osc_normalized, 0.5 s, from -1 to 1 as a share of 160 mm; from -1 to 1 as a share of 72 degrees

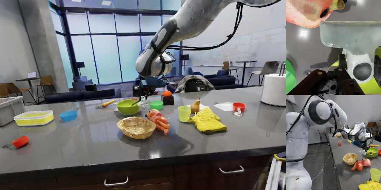R 694 -80 152, 38 -3 -93, 39 91 13, 32. Camera 107 413 387, 74 -62 -26, -66 -75 -7

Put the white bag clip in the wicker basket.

[-0.327, 0.632, -0.198, 0.000, -0.001, -0.068, 1.00]
